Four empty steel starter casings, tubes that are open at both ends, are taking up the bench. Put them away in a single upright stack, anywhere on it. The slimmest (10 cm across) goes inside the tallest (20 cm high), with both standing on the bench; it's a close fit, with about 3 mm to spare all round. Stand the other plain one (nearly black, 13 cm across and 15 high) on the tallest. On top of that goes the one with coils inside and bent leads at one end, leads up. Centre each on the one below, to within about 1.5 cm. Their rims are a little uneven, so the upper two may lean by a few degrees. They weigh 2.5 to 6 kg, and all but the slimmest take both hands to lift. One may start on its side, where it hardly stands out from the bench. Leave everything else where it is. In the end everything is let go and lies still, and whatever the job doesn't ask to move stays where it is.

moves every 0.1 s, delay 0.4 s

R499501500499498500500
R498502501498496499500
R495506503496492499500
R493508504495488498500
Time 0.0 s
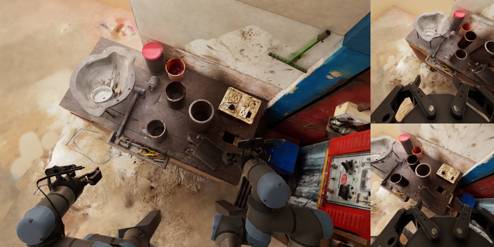C575 R550704280495587549599498514088 L403706260495588547599498514087

R490510505493484498500
R490510505492483497500
R492508504494487498500
R492508504494487498500
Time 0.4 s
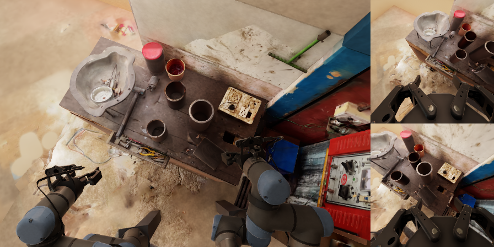C575 R548706281492589544597498522088 L403706260495588547599498514087

R491509504494486498500
R492508505494487498500
R492508504494487498495
R492508504494486498495
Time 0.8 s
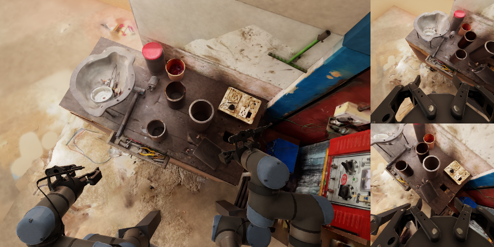C575 R545709282487593535592498539088 L403706260495588547599498514087

R492508504494487498500
R492508504494487498500
R491509504493486497500
R492508504494487498500
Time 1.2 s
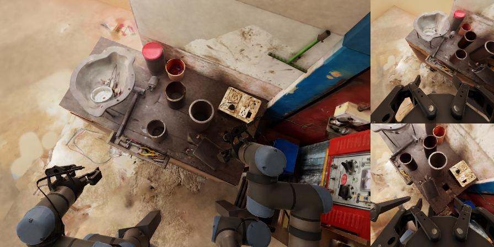C575 R542713283484596524583499555082 L403706260495588547599498514087

R492508504495487498500
R492508504494486498500
R493508504494487498500
R493508504494487498500
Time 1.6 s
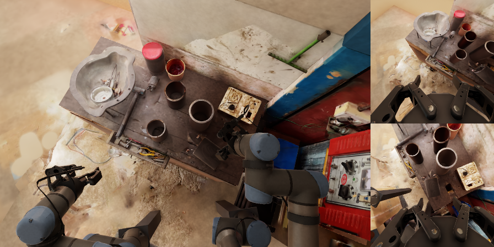C575 R539716285484598514573502569082 L403706260495588547599498514087

R492509504494486498500
R492508504494487498500
R493508504494487498500
R492509504494486497500
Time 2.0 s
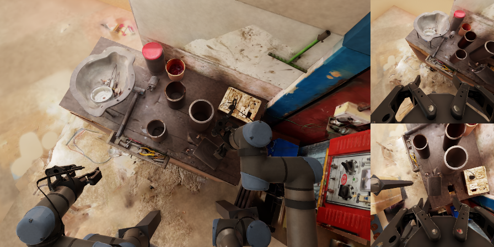C575 R537719286484599505562506578082 L403706260495588547599498514087

R492508504494487498500
R492508504494487498494
R492508505493486498494
R493508504495487498495
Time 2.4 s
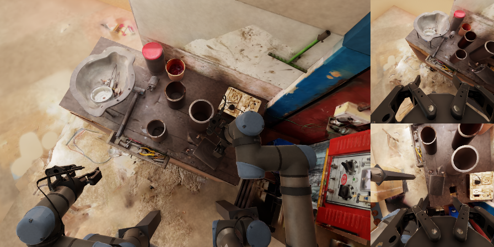C575 R534722287487599494547511588082 L403706260495588547599498514087

R493508504494487498500
R492509504494486497500
R492508504494487497500
R493508504494487498500
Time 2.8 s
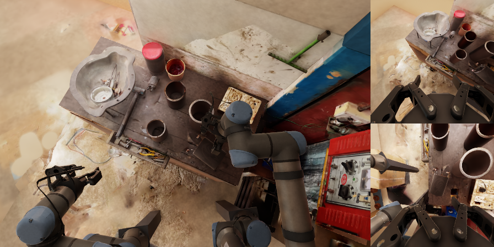C575 R531726289492598484532518593076 L403706260495588547599498514087

R493509504493486498500
R493509505494487498500
R493509504494487498500
R492509505494486498500
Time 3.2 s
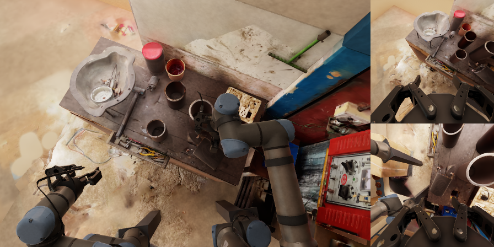C575 R529728290498597477518523596077 L403706260495588547599498514087

R492508504494487498500
R493508504494487498495
R492509504493486498495
R493508505494487498495
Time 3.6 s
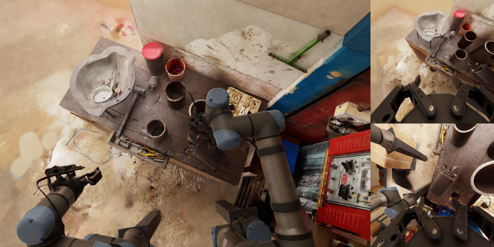C575 R526732291505595469501531595077 L403706260495588547599498514087

R493508505494487498500
R493509505494486497500
R492508504494487498500
R492508504494487498500
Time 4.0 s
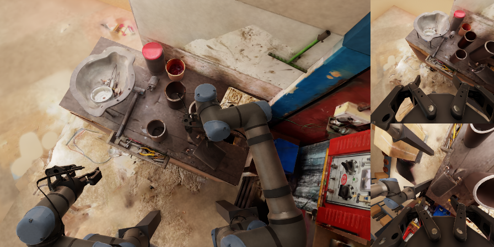C575 R523735293513592463487539591071 L403706260495588547599498514087

R492509505493486498500
R493509504494487498500
R494509504494487498500
R494510504494485498500
